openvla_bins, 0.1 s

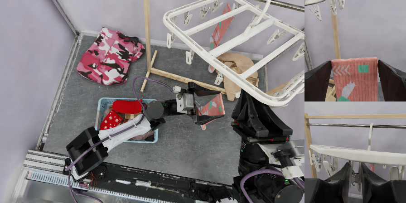R 226 -22 374, -5 -96 -26, 100 -6 1, 17. L 216 8 535, 89 -15 -43, 3 96 -27, 74. Camera 858, 0 -28 -96

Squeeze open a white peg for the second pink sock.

128 128 128 128 128 128 11 143 132 138 126 115 133 188
